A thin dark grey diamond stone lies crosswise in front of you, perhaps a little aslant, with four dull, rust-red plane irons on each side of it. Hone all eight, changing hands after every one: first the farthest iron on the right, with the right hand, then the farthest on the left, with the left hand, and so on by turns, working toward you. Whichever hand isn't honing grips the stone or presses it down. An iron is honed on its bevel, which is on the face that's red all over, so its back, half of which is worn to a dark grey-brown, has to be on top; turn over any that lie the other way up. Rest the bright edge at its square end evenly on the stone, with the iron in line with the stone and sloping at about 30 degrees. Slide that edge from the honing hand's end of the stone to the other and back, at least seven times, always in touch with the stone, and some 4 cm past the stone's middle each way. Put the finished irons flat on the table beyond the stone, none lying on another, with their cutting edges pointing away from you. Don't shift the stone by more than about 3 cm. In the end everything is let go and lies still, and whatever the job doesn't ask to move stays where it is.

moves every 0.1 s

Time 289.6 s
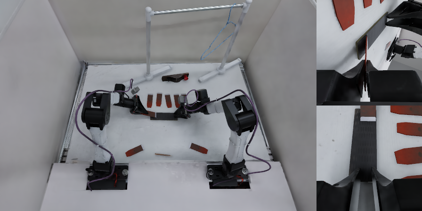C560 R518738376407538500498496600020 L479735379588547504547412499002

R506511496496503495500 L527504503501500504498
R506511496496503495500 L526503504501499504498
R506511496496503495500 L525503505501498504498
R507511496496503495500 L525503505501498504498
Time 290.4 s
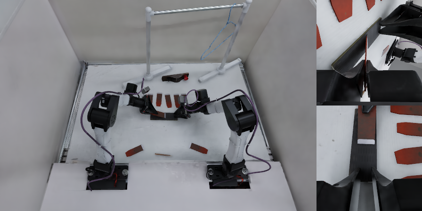C560 R518738376407538500498496600020 L493734379587549502549413498002

R506511496496503495500 L526502506501495504498
R506511496496503495500 L526502506501495503498
R506511496496503495500 L526502506501494503498
R506511496496503495500 L525502505501494503498
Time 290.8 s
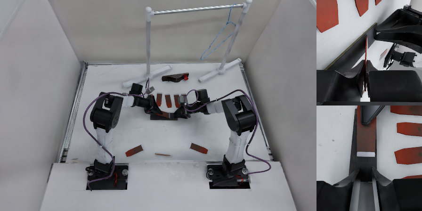C560 R518738376407538500498496600020 L499734378587550503550413499002

R506511496496503495500 L504503503501497502498
R506511496496503495500 L482505500500500501498
R506511496496503495500 L471506499
R506511496496503495500 L460506498499501500498
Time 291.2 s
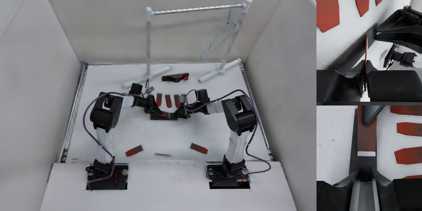C560 R518738376407538500498496600020 L497734379587550503550413499002

R507511496496503495500 L456506496500501500498
R507511496496503495500 L456505494500502499498
R507511496496503495500 L453505493
R506511495496503495500 L453505491501501500498
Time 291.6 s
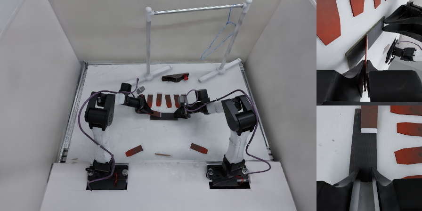C560 R518738376407538500498496600020 L483735380588548504548412500002

R506511495496503495500 L463504491501501500498
R506511495496503495500 L485505495501500501498
R506511496496503495500 L506505499501501503498
R506511496496503495500 L519504500501501503498
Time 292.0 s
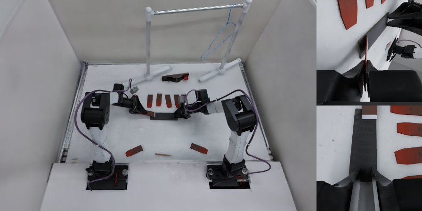C560 R518738376407538500498496600020 L477735380588547505547412500002

R506511496496503495500 L526504500501501503498
R506511496496503495500 L528504501501500503498
R506511496496503495500 L526504502500499504498
R506511496496503495500 L525504503500498504498
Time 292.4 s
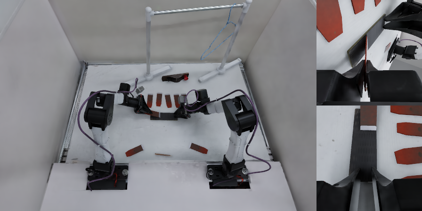C560 R518738376407538500498496600020 L485734380588547503547412497002

R506511496496503495500 L525504502499498504498
R506511496496503495500 L525503503500497504498
R506511496496503495500 L526503503500497504498
R506511496496503495500 L526503504500496503498
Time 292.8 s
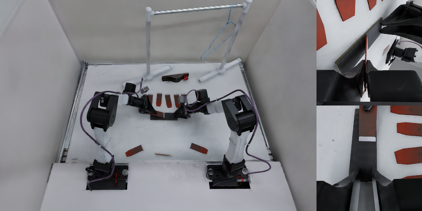C560 R518738376407538500498496600020 L491734379587549502549413498002

R507511496496503495500 L526503504501496503498
R507511496496503495500 L526502504501496503498
R506511496496503495500 L526502504501495503498
R506511495496503495500 L525502504501495503498
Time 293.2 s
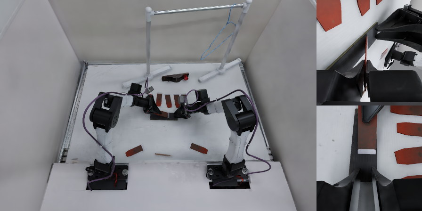C560 R518738376407538500498496600020 L498734379587550503550413498002

R506511495496503495500 L524502504501494503498
R506511496496503495500 L503504502500497502498
R506511496496503495500 L482505499500500501498
R506511496496503495500 L471506498499501501498
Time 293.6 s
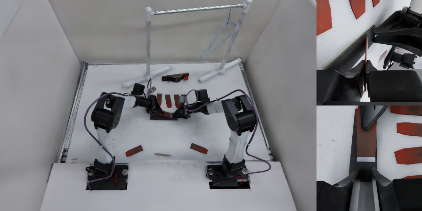C560 R518738376407537500498496600020 L500734379586550503550414499002

R507511496496503495500 L460506497499501500498
R506511496496503495500 L459506496500501500498
R506511496496503495500 L461505494500502500498
R506511495496503495500 L468505493
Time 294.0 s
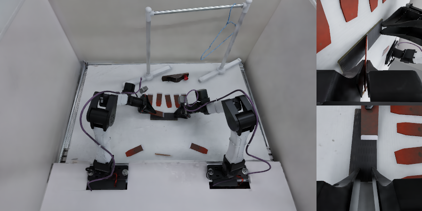C560 R518738376407537500498496600020 L488734380587548503548413499002

R506511496496503495500 L474505491500502500498
R506511496496503495500 L479504492
R506511496496503495500 L481504494
R507511496496503495500 L484504494500500501498
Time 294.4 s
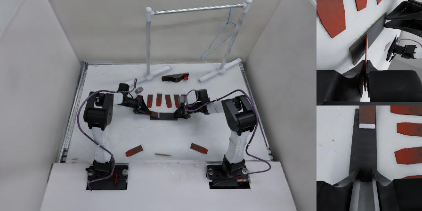C560 R518738376407537500498496600020 L482735379588547503547412499002

R506511496496503495500 L486504495
R506511496496503495500 L488504496
R506511495496503495500 L489504496
R506511496496503495500 L491504496
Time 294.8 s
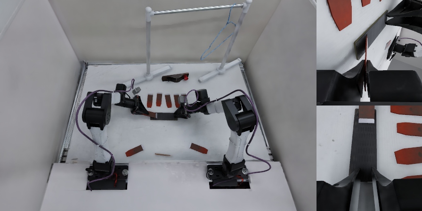C560 R518738376407537500498496600020 L479735379588547503547412499002

R507511496496503495500 L493502496500500500498
R506511496496503495500 L494500497499499499498
R506511496496503495500 L496500497
R506511496496503495500 L497500497
